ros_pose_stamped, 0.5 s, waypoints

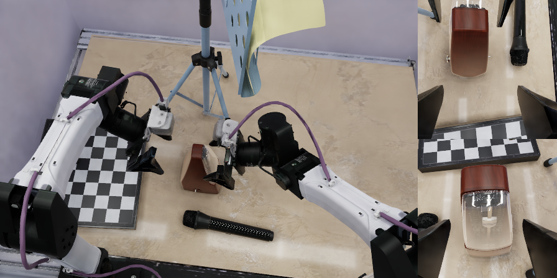R 284 59 151, 3 94 -35, 100 -4 -1, 87. L 278 167 188, -9 -81 -59, -99 1 13, 87. Camera 0 32 918, 40 4 -91, 11 -99 0
right_pose: {position: {x: 0.2845, y: 0.0588, z: 0.1510}, orientation: {x: -0.596, y: -0.566, z: -0.407, w: 0.398}}
right_gripper: {position: 0.0869}
left_pose: {position: {x: 0.2783, y: 0.1670, z: 0.1879}, orientation: {x: 0.645, y: -0.614, z: 0.276, w: 0.361}}
left_gripper: {position: 0.0872}

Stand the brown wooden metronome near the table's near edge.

right_pose: {position: {x: 0.2853, y: 0.0696, z: 0.1460}, orientation: {x: -0.627, y: -0.604, z: -0.349, w: 0.345}}
right_gripper: {position: 0.0872}
left_pose: {position: {x: 0.2901, y: 0.1587, z: 0.2167}, orientation: {x: 0.603, y: -0.628, z: 0.335, w: 0.360}}
